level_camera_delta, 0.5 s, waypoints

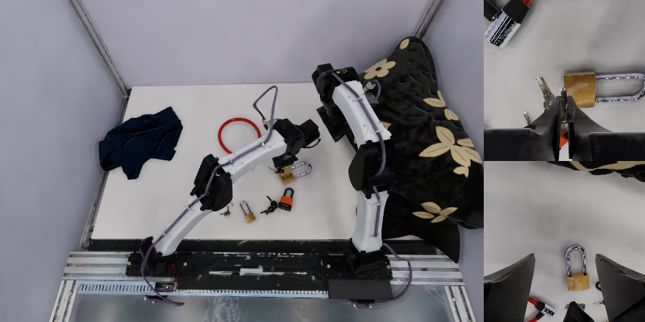R 269 788 566, 43 89 14, 30 0 -95, 70. L 93 889 495, -15 90 40, 94 1 34, 6. Camera 965, -4 87 50, 100 4 0

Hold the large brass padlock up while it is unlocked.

R510496502502500493501 L501507499498500500494
